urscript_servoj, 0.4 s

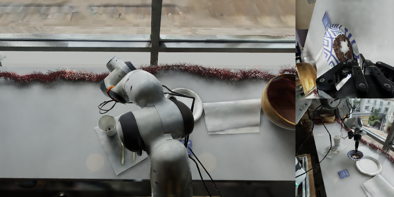R joints 8 44 11 -89 -35 88 70, 532 23 56, -44 -63 -64, 38 51 -77, 12. Camera 82 81 1039, 46 -1 -89, -2 -100 0
servoj([0.1360, 0.7691, 0.1868, -1.5542, -0.6164, 1.5345, 1.2151])
rq_move(221)

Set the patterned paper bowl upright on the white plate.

servoj([-0.0005, 0.7615, 0.1544, -1.4945, -0.6342, 1.6649, 1.0347])
rq_move(222)
